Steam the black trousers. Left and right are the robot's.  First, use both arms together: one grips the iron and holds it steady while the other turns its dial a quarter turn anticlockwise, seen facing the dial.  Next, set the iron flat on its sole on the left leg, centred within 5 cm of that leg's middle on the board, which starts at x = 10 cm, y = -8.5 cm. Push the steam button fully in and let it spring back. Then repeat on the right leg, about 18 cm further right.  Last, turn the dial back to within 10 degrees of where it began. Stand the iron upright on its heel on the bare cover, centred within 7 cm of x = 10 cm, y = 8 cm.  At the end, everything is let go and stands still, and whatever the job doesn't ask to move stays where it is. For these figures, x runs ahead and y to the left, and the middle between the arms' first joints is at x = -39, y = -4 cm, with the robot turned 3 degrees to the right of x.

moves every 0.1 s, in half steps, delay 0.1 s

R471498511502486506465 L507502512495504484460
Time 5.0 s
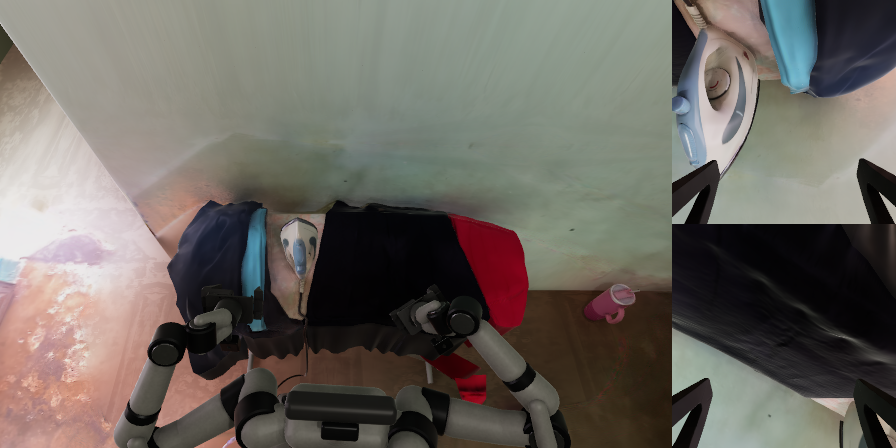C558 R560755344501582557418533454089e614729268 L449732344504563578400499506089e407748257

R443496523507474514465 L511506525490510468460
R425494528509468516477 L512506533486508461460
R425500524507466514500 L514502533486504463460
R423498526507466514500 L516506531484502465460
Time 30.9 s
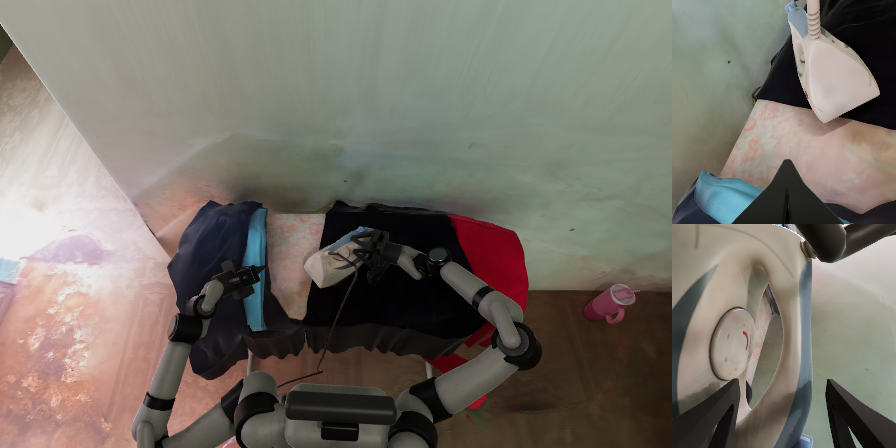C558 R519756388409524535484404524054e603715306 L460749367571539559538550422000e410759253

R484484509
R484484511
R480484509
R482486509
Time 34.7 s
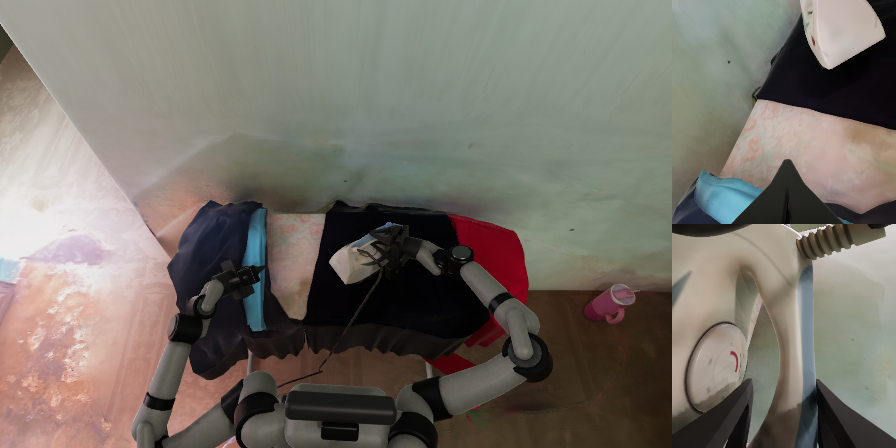C558 R533749390411524540486405527037e607715299 L460749367571539559538550422000e410759253

R562478503506504504490
R582484506504508504490
R558482507504508504490
R542490502504504504490
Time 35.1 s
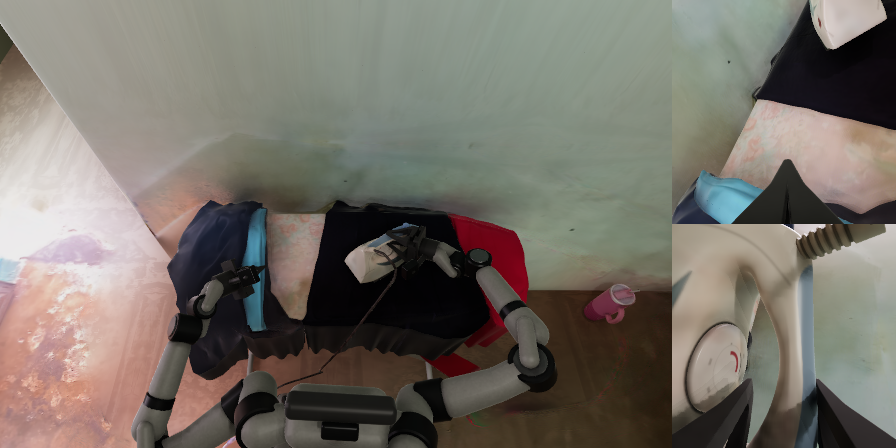C558 R545750391413524543487405527037e610717296 L460749367571539559538550422000e410759253

R534496498504500504490e502500496
R544504504504504506490e504504496
R538502506504506504490
R516484503506502506490
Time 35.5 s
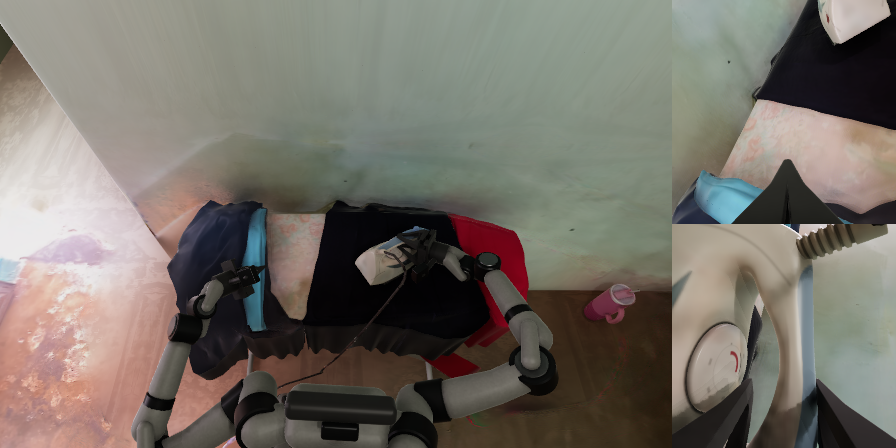C558 R552754391414525544487405527037e610718295 L460749367571539559538550422000e410759253

R510488502504500506490
R508496504504500506490
R506500504
R500498502
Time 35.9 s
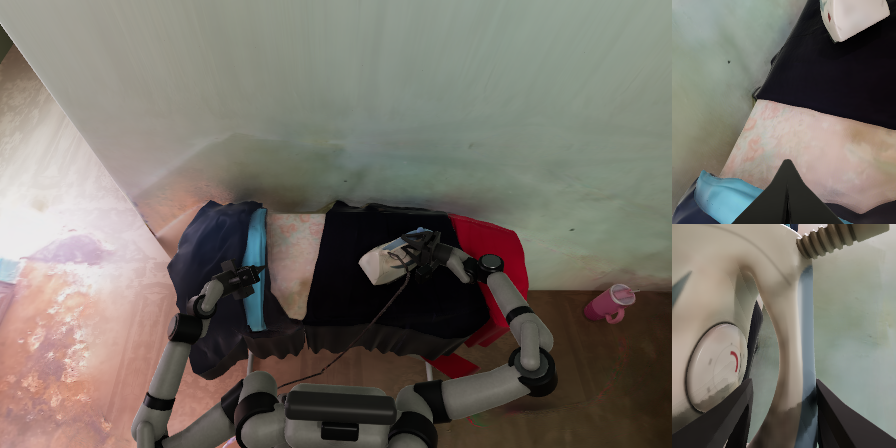C558 R555755391414523546489404526037e611720294 L460749367571539559538550422000e410759253

R496496500
R496500500
R500506502
R500504502
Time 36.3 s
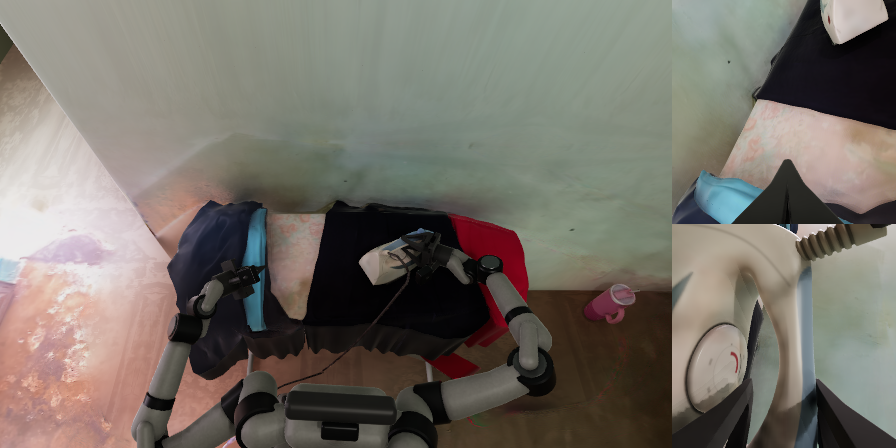C558 R555756391414522546489404525037e610721295 L460749367571539559538550422000e410759253

hold
hold
hold
hold
hold
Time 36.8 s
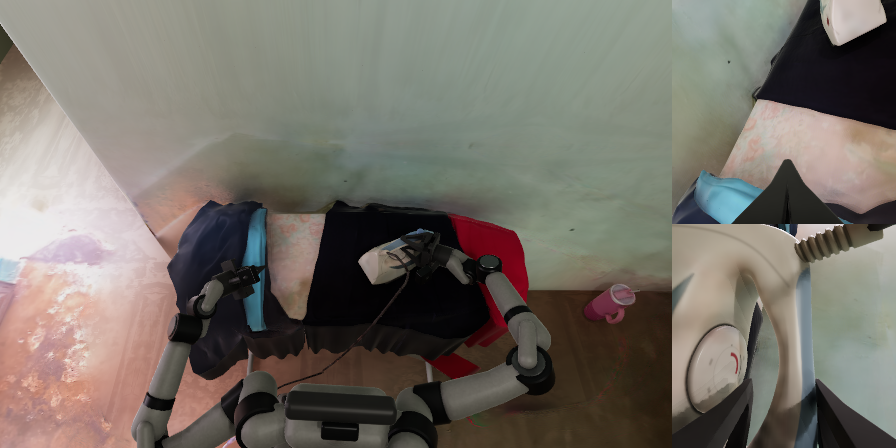C558 R555756391413521545490404525037e610721295 L460749367571539559538550422000e410759253

R502502500500502500518
R502502500500502500518
R500502500500502500517
R500506498
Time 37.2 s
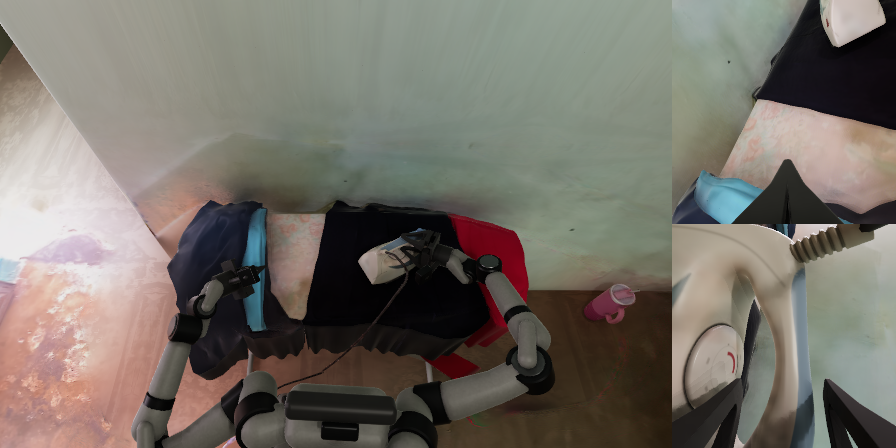C558 R555756391413520545490403524052e610721295 L460749367571539559538550422000e410759253

R500506496
R500504496
R498504498
R525496485
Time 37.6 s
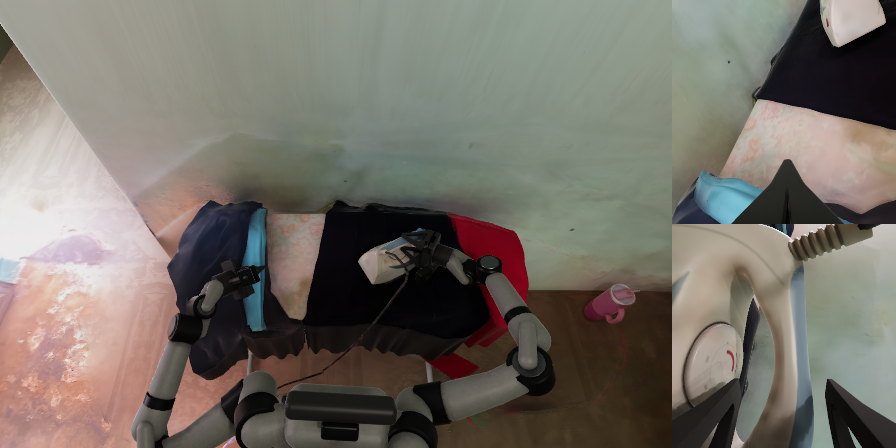C558 R555756391414520546491403524053e611721294 L460749367571539559538550422000e410759253

R551490472
R563480467
R559478471
R540454490
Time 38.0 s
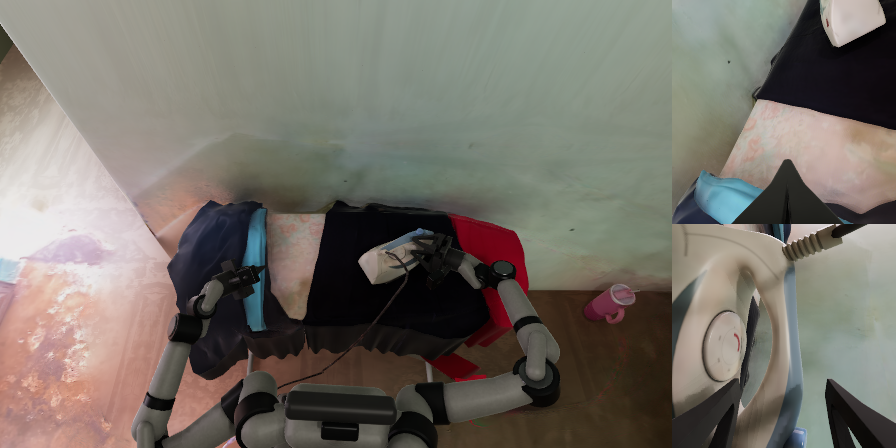C558 R563753386413519546491403524053e613722290 L460749367571539559538550422000e410759253

R522432507
R503432528
R500446542
R495484554
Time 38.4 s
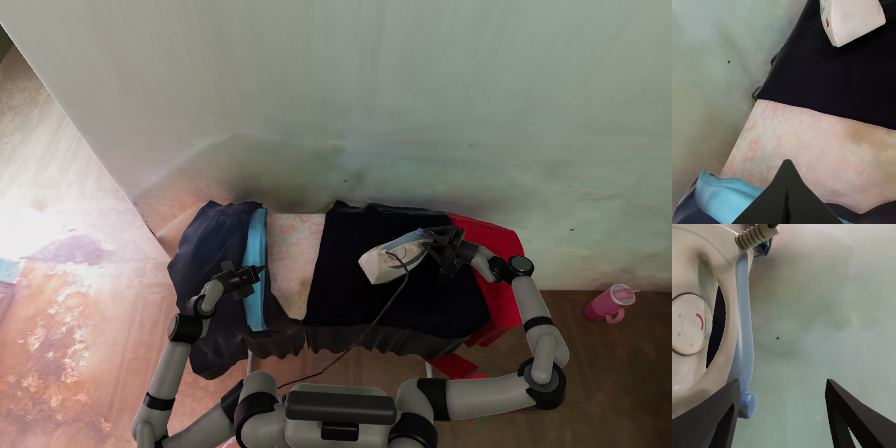C558 R568742389414519547492403523053e613719290 L460749367571539559538550422000e410759253

R486502553
R486516541496496498500
R485532525494496498500
R487530517
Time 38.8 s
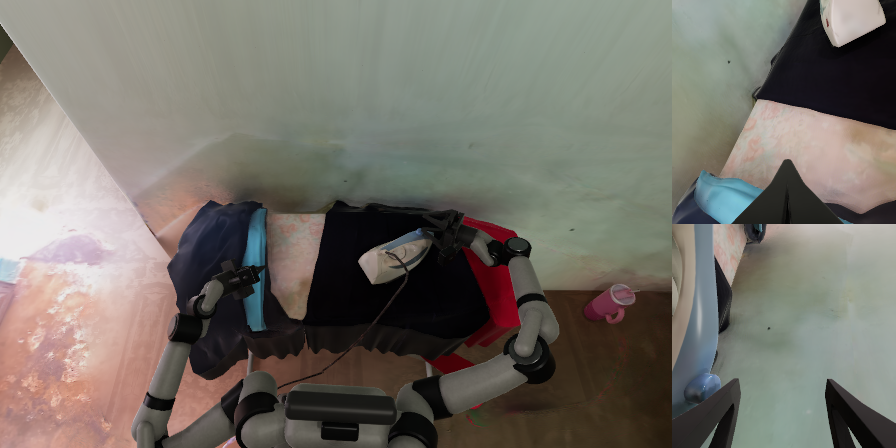C558 R568740398414520547491403523053e607714300 L460749367571539559538550422000e410759253

R488530511
R490526502e494522510
R490522498e498522504
R494526496
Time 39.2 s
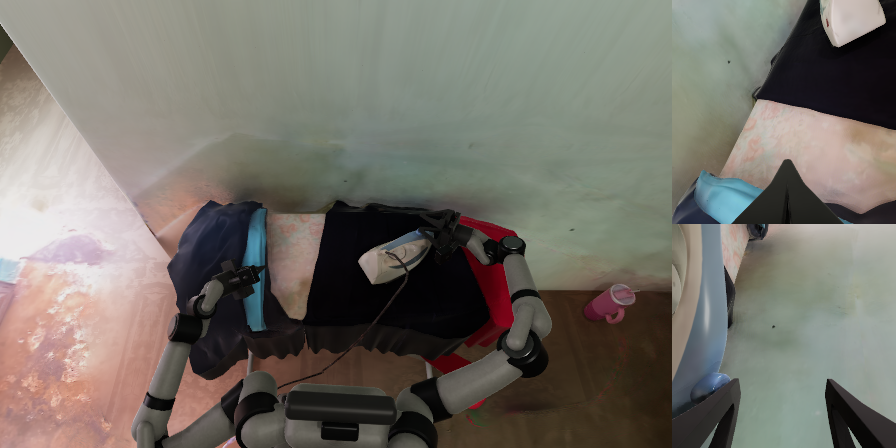C558 R566743400414519547491403523053e606716303 L460749367571539559538550422000e410759253

R498528498
R498528498
R498532496
R496528496
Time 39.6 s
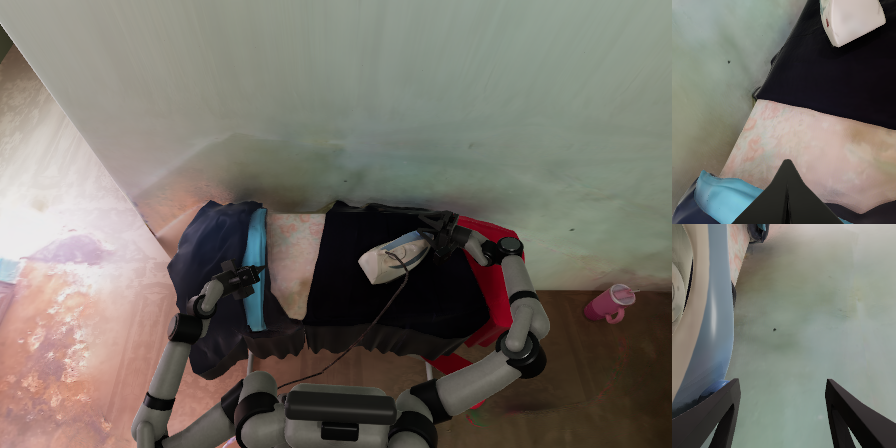C558 R566745400413518547492403523053e606718303 L460749367571539559538550422000e410759253

R496522498
R498518498
R498518498
R498518498
R498518498
R498516498
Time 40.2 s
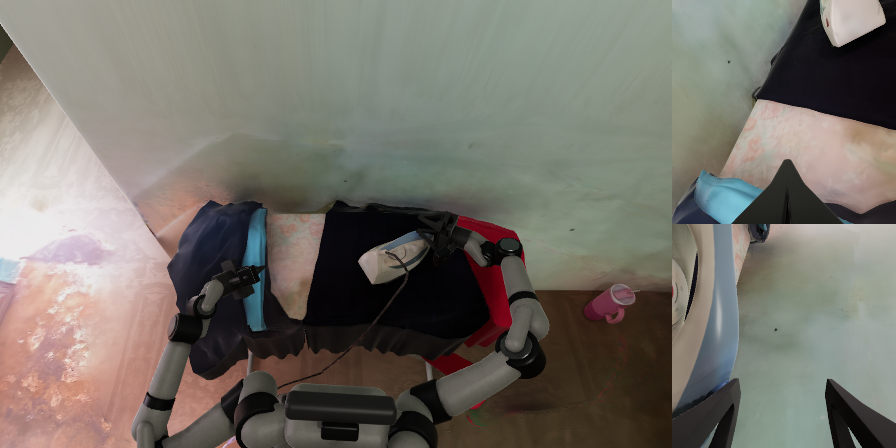C558 R566745400413518547492403523053e606719303 L460749367571539559538550422000e410759253

R498514498
R498514498
R498514498
R498512498
R498512498
R498512498
R498512498
R498512498
R498512498
R498512498
R498512498
R502490498
R504466496
R505460472500500498500
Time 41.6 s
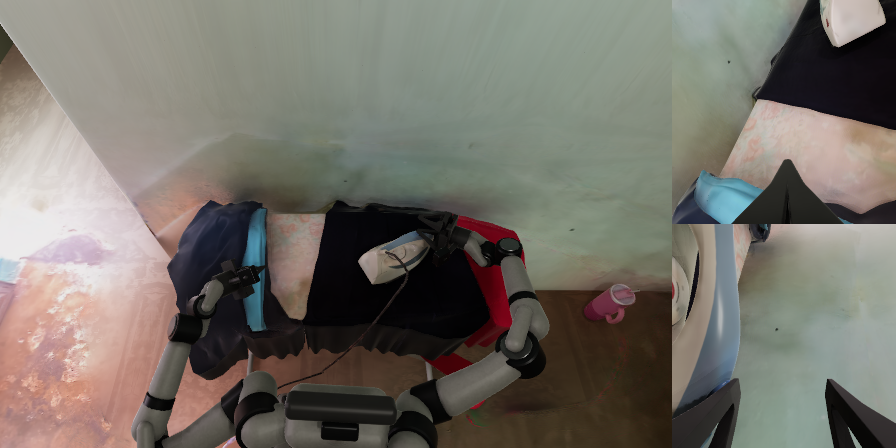C558 R566746400414520547491403524053e606719302 L460749367571539559538550422000e410759253

R504454448504500500500
R507472436506502500500
R509488436508504500500
R508508456510504502500
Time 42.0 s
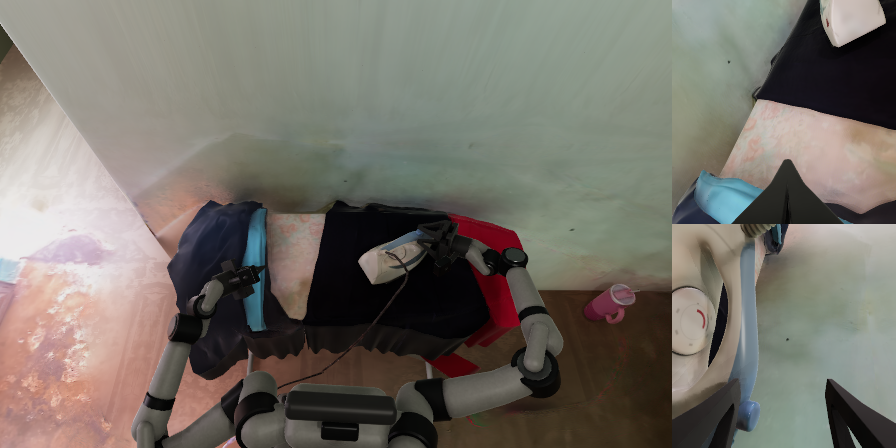C558 R565746390414525545486405527053e611718292 L460749367571539559538550422000e410759253

R505522476510504504500
R490520500506504504500e500502498
R474514507504502506500e497488514
R467494518506500504500
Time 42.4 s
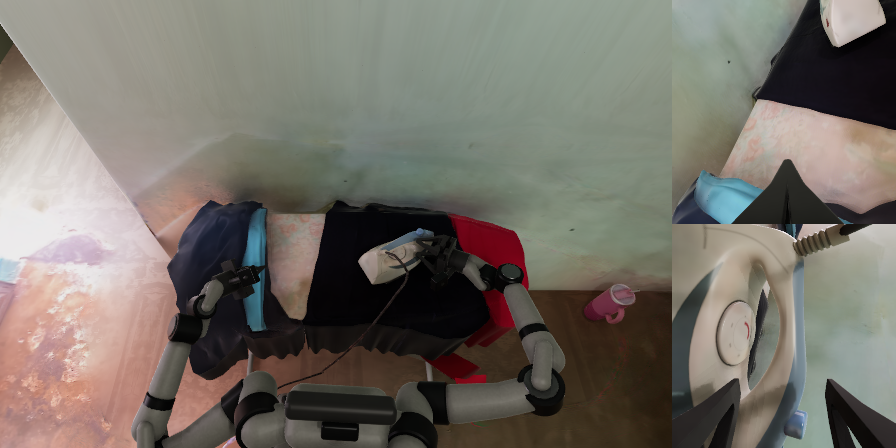C558 R565755386416525548486404525053e614723286 L460749367571539559538550422000e410759253

R461478522506496502500
R467484518
R480486511
R486482511504502506500
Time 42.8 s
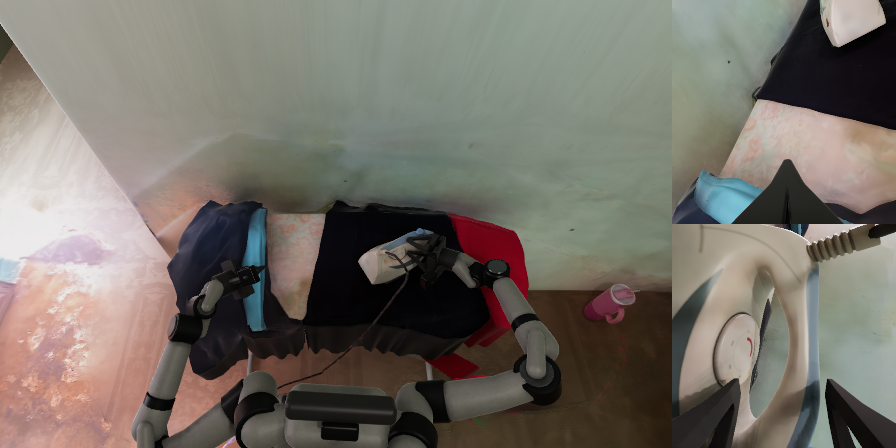C558 R559757388416526547484404525053e612720291 L460749367571539559538550422000e410759253

R485478513504502506500
R481480513504500506500
R480478511504498506500
R482478511504500506500
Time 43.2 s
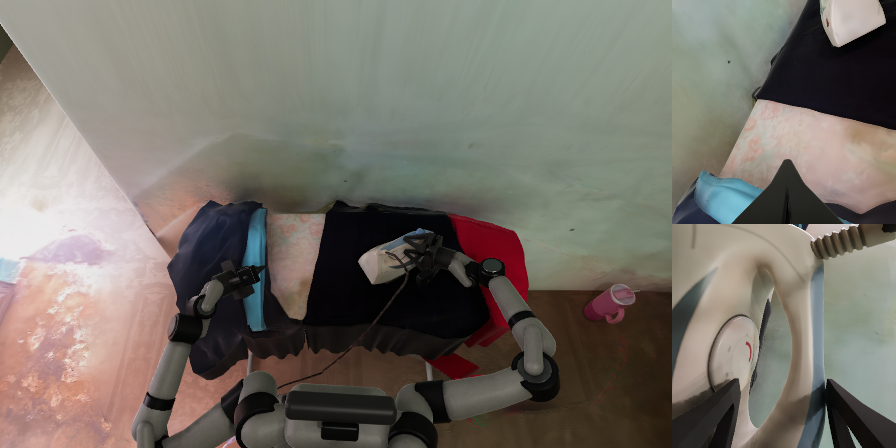C558 R556758390416526547484404524053e612720292 L460749367571539559538550422000e410759253

R487478513
R488476511504500506500
R492476508
R496474506
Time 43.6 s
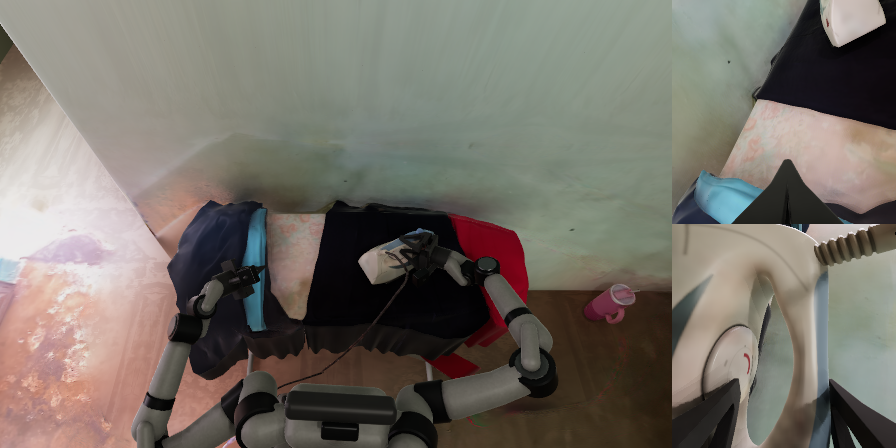C558 R554759391415525547484404524053e611720294 L460749367571539559538550422000e410759253

R498472506504502506500
R498472506502502506500
R500472506504502506500
R498480502
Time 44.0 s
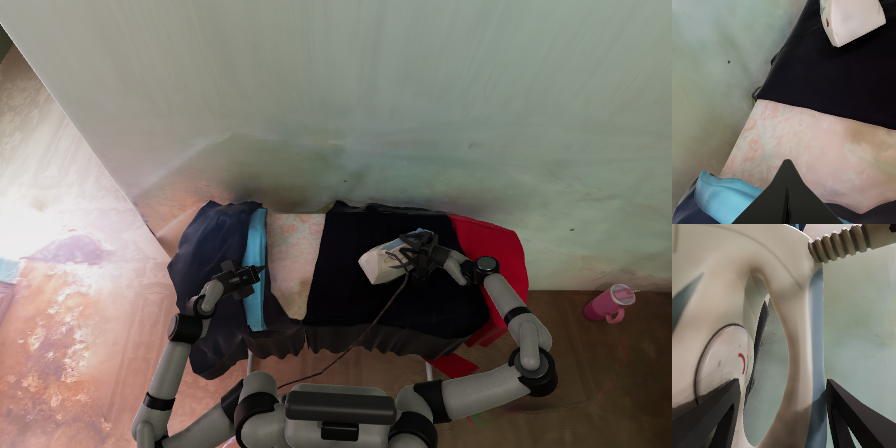C558 R554758391415524548486404524053e611720294 L460749367571539559538550422000e410759253

R500486502
R502492502
R502496500
hold
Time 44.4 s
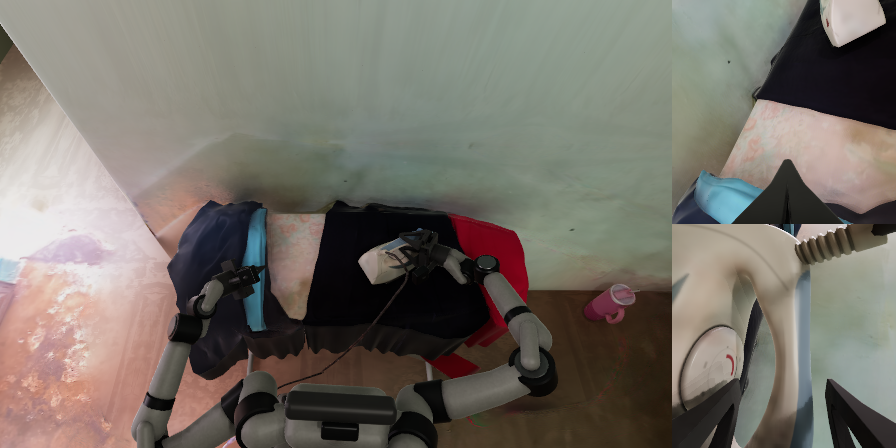C558 R554756392415523548486404523053e611719294 L460749367571539559538550422000e410759253

hold
hold
hold
R500500500500500500460
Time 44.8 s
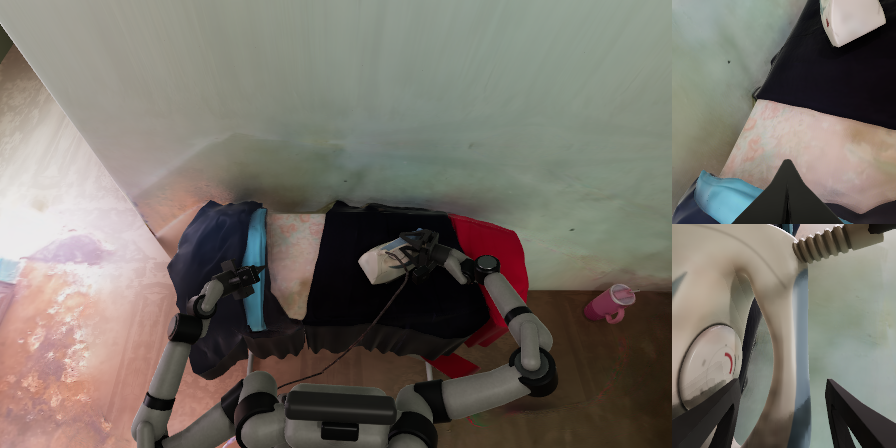C558 R554756392415523548487404523053e611719294 L460749367571539559538550422000e410759253

R498500500500500500460
R500496500500500500460
R500494502500500500464
R500494502500500500464
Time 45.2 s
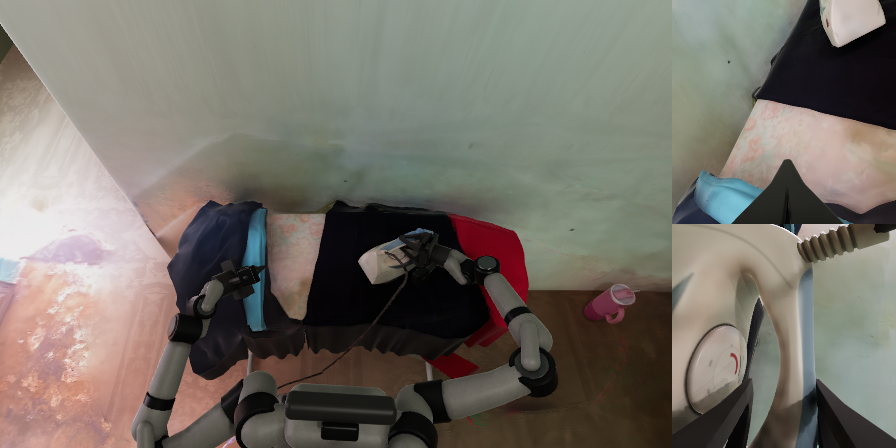C558 R554757391415523548487404523037e611719294 L460749367571539559538550422000e410759253

R500494502500500500464
R496466500502498498490
R492438498504498498490
R474422493516494495490
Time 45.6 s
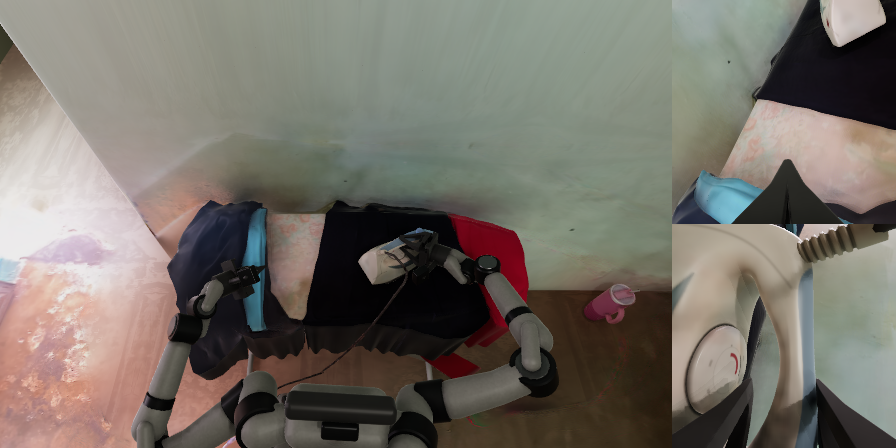C558 R553756391416526547484404525037e611719294 L460749367571539559538550422000e410759253

R459416488528490495490
R447428484535488488490
R445438483537486488490
R443448481537486488490
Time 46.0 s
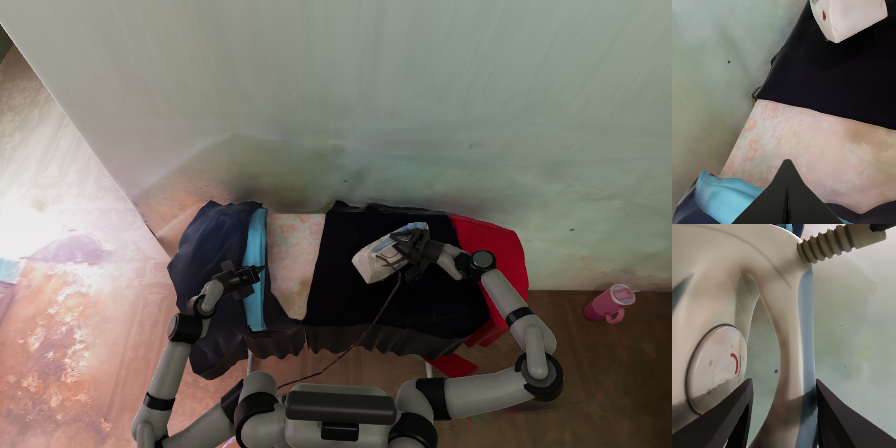C558 R545746387414526544475404509037e612717291 L460749367571539559538550422000e410759253

R443454481537486488490
R445460483537486488490
R447466484537486486490
R445474485535486486490
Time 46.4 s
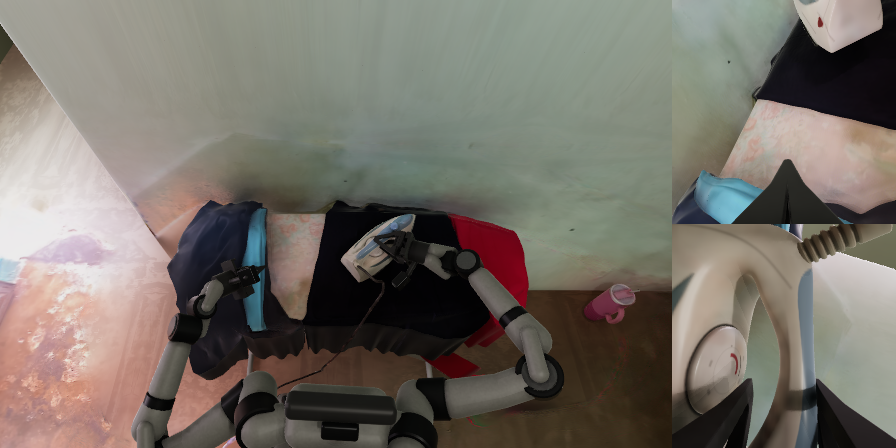C558 R533741383413526541465408483037e611716291 L460749367571539559538550422000e410759253

R441482481533484486490
R441484481533484486490
R443482483535484484490
R443480485535484486490
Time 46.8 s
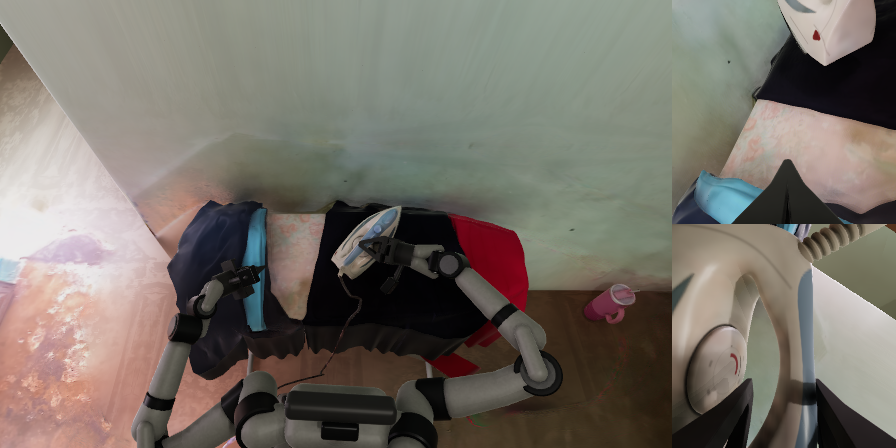C558 R523739379412528538457419460037e610714292 L460749367571539559538550422000e410759253

R443480487535484486490
R443484487535484486490
R445488489537484484490
R445490489537484484490
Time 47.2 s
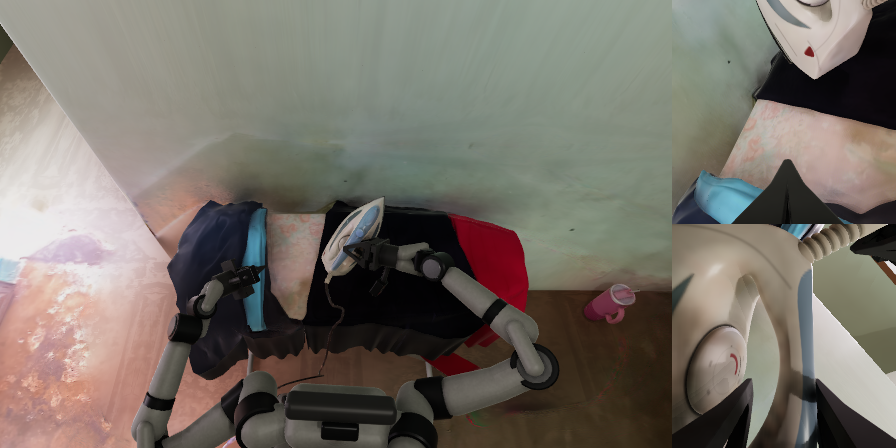C558 R513738376411530535454435440037e608711296 L460749367571539559538550422000e410759253

R445492491535484484490
R448496492535484486490
R448498492537484486490
R448502492535484484490
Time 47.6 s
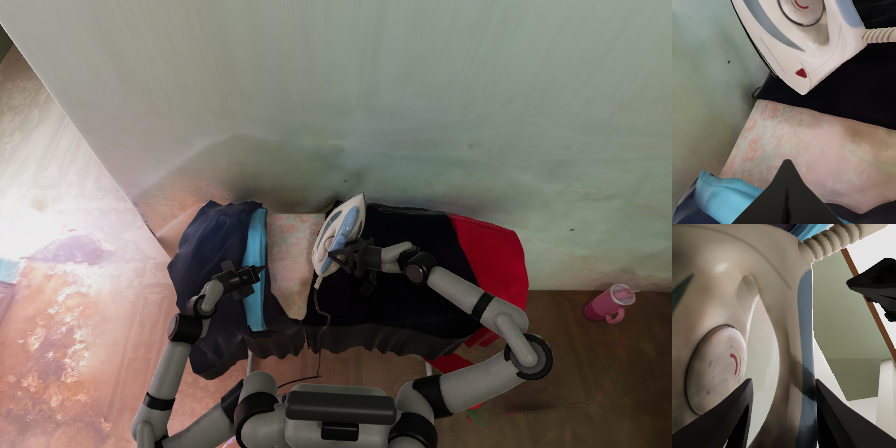C558 R503740373412533532455456423037e604708300 L460749367571539559538550422000e410759253

R448504494535484484490
R450508500537484484490
R450508502539484486490
R450512504537486486490
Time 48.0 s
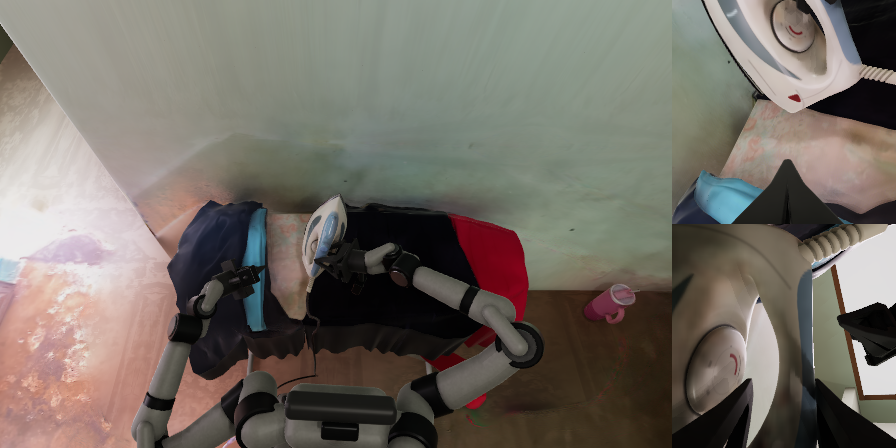C558 R494743371412537529461479410037e600705305 L460749367571539559538550422000e410759253

R450514506537486486490
R450518506537486486490
R450520510537486486490e458476534
R455524512535486488490e456476534
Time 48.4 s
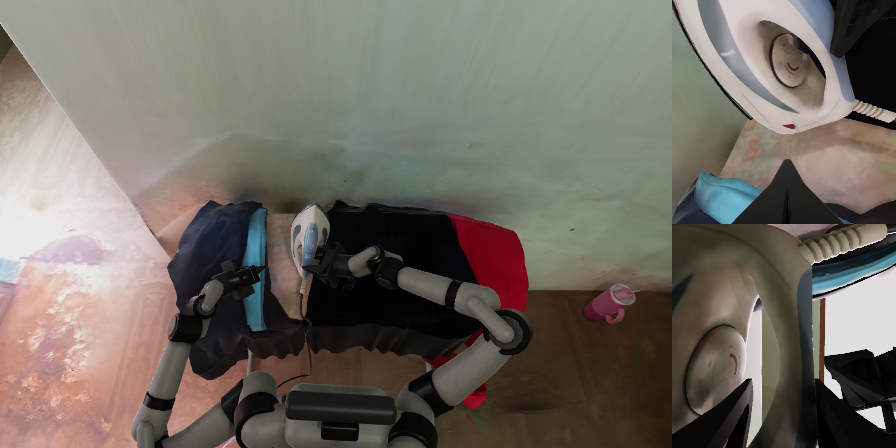C558 R486750370414541529470503405037e594703311 L460749367571539559538550422000e410759253

R461528514533488488490
R473524513524492495490 L503516514500502498500
R483522515514498499490 L505532526500504496500
R493512514508502502490 L505526522
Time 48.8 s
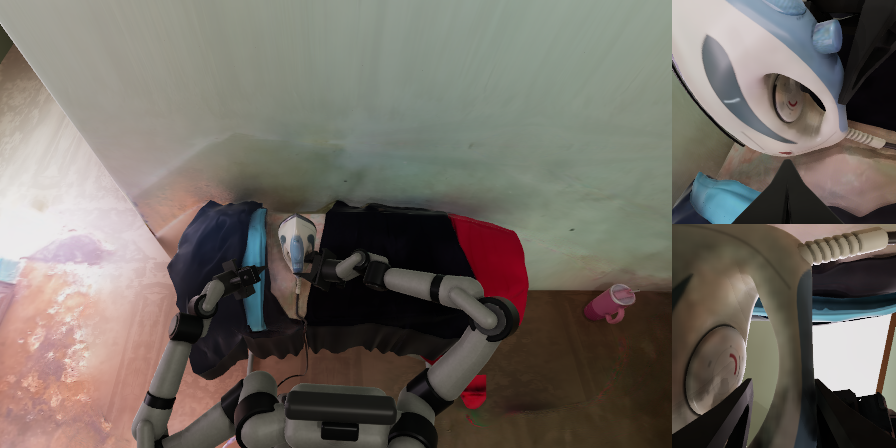C558 R480758370415544528478520404037e588701316 L461751368572538558538549421000e409758254

R495508512508500504490 L507516520
R492502510508500504490 L511516520502502498500
R493504512506500504490e488496509 L511520521
R495500512506500504490e488492507 L505510514
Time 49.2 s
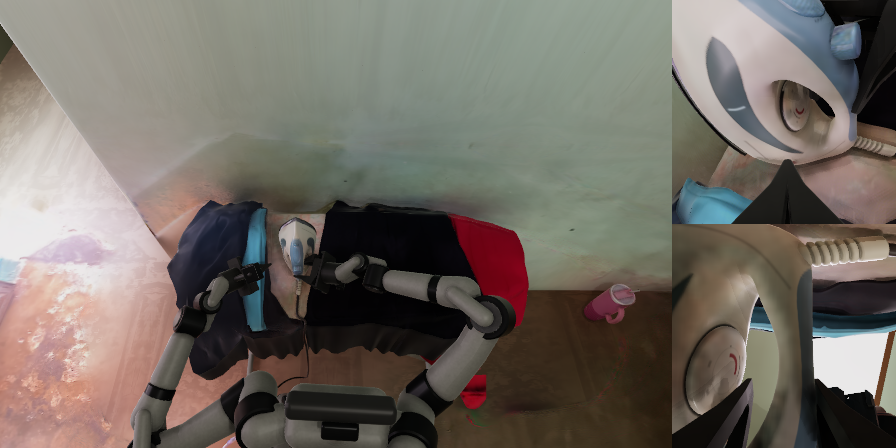C558 R480763371415544529478520405037e587703318 L463755372574536557538548421000e407756257

R494496510506500502490 L509504512
R494496508506500502490 L511504512
R494498508506500502490 L512506509
R494500508506500502490 L510502510
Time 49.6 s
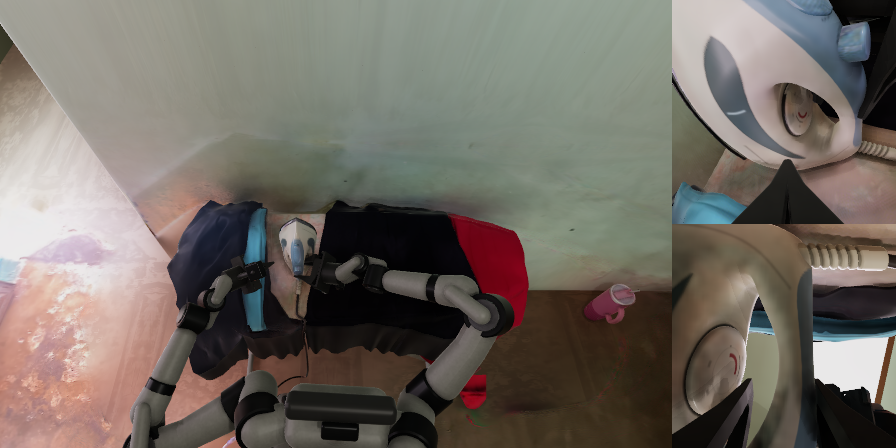C558 R480764371415543529478521405037e586703318 L464757374574536557538548421000e406755260

R496502508506500502490 L510504510
R496504508 L512504509
R496504508 L508504508
R496504508 L504500504
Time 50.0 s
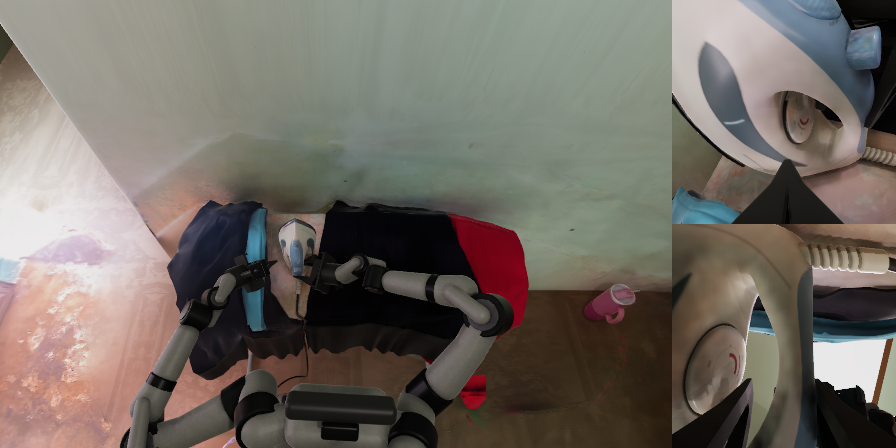C558 R480764371414543529479522405037e586703319 L466758375574536557538548421000e405754262

R498502510
R498502510
R500502508
R500502506
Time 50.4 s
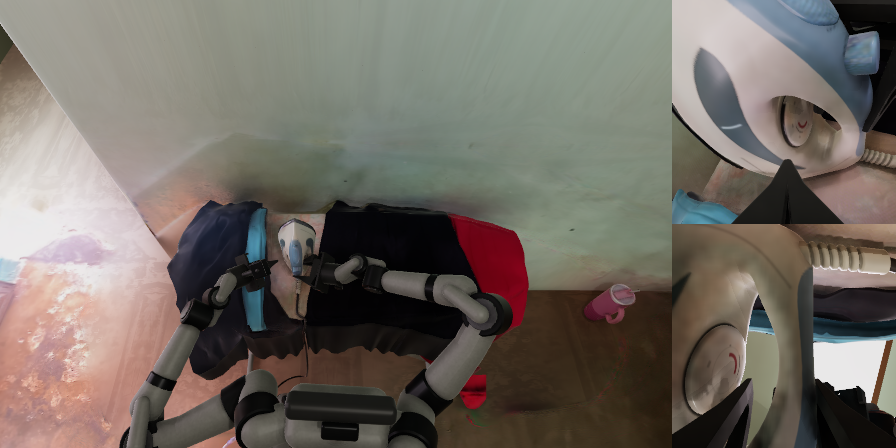C558 R479764372414542529479523405037e585703319 L467758375574536557537548421000e405753262

R502502506
R502502504
hold
hold
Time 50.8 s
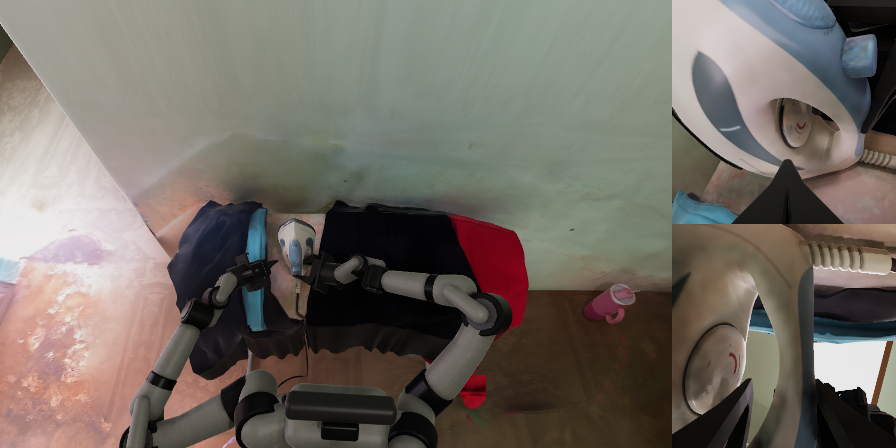C558 R479764372414542530478523405037e585703319 L467758375574536557537548421000e404753263

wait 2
L516516505
L535530510498500498500
L547540510
L547534510
L545526512
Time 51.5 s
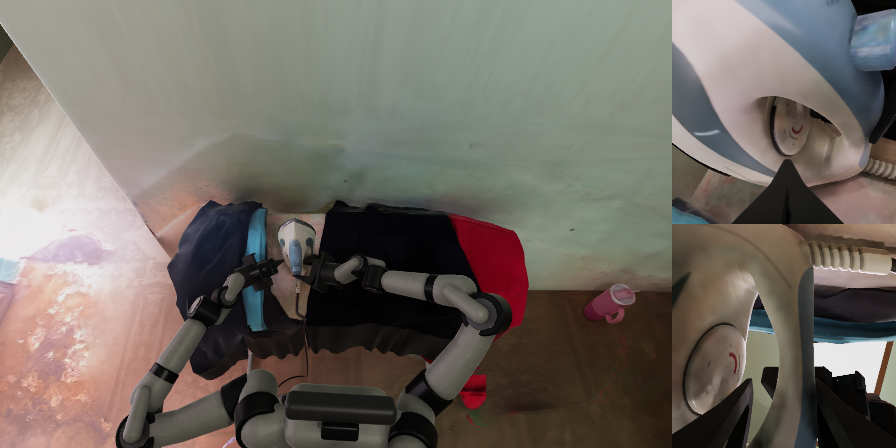C558 R479764372414542530478523405037e585703319 L471763378573536558539547421000e403749267

L543522514498502500500
L523510517
L509502516
L495498518
